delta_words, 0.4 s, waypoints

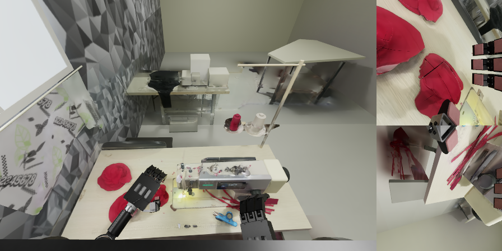R 294 778 180, -29 73 62, 69 -29 66, 106, tips -33 87 165, 41 198 217, 36 224 192, 33 245 163. L -173 822 367, 82 54 17, 25 -7 -97, 80, tips -27 -96 161, -7 -178 186, -13 -202 162, -13 -220 132. Base. Camera 884, 0 68 73, 100 1 0

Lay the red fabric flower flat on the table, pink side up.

R right 0t500500500i500499499m500500500r500500500 L left 3 down 30 near 6 tipnear 1 close 1t500500500i501499500m501499500r500500500 B500500500
